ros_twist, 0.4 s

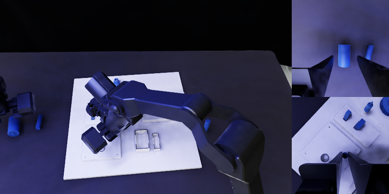R 320 95 42, 26 27 -93, 72 -69 0, 9. L 358 398 59, 25 6 -97, 24 -97 0, 50. Camera -120 -2 713, 65 -1 -76, -1 -100 0

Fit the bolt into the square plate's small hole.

right_twist: {linear: {x: -0.006, y: -0.006, z: -0.014}, angular: {x: 0.17, y: -0.16, z: 0.00}}
right_gripper: {position: 0.004}
left_twist: {linear: {x: 0.000, y: 0.000, z: 0.000}, angular: {x: 0.00, y: 0.00, z: 0.00}}
left_gripper: {position: 0.049}
